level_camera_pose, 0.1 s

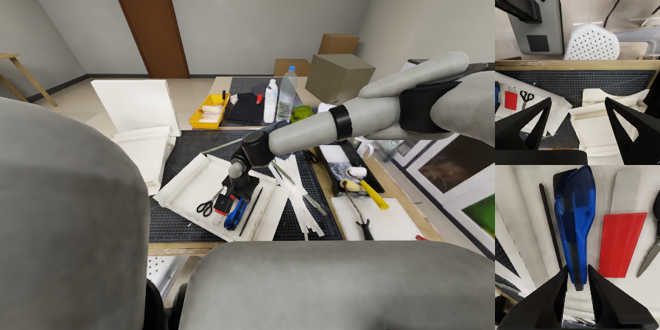R -11 456 286, 12 99 -6, -87 13 47, 32. L -347 333 160, 0 100 1, -100 0 -1, 89. Base. Camera 488, 0 71 70, 100 0 0
R497614322512599494413513547032 L413583290500600501400500499089 B500500500

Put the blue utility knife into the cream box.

R497615322512599494413513547000
